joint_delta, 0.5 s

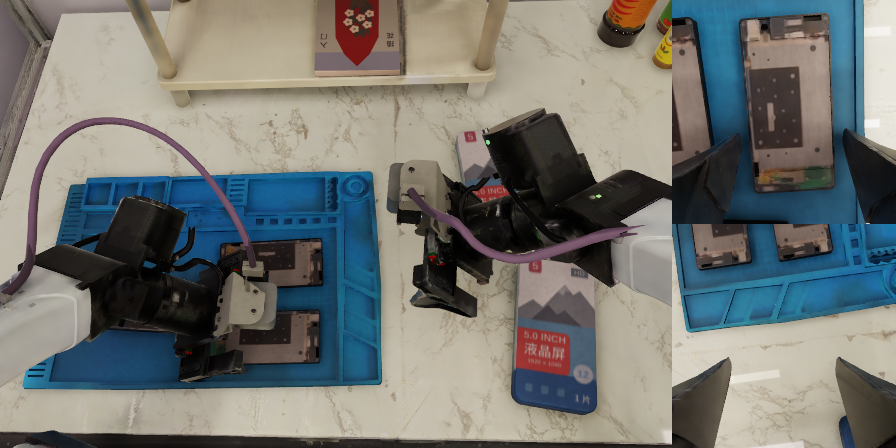R joints 30 87 54 -23 -38 -42, 252 -55 99, 6 76 -64, 100 -9 -1, 86. L joints -17 76 32 -31 39 67, 186 159 25, 0 -67 -74, -100 -1 1, 81. Camera 1 1 701, 45 6 -89, 3 -100 -5

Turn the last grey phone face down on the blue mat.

R500500500501500500501 L548365558368503515505
